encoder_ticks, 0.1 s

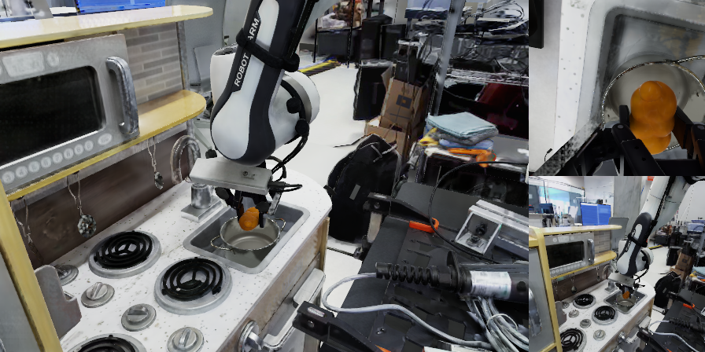R joints -1 55 -10 -105 0 161 71, 601 -131 46, 1 -13 -99, 98 21 -2, 40. Camera 238 412 488, 46 -75 -47, -85 -52 0
2040,2675,1935,855,2050,3882,2860,40

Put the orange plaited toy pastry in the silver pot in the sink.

2027,2701,1938,900,2052,3880,2853,0
